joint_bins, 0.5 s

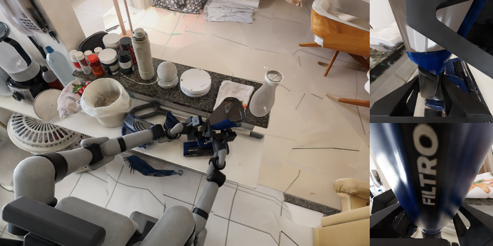R joints 12 9 8 -102 35 -5 -41, 569 -181 176, 82 45 35, 56 -77 -32, 73. L joints -31 6 -50 -67 14 2 -17, 566 -146 91, 49 -80 -36, -87 -45 -20, 43. Camera 29 -226 999, 50 17 -85, 33 -94 0

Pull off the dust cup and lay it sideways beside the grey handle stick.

124 141 138 102 146 168 143 91 126 129 127 122 130 133 129 0
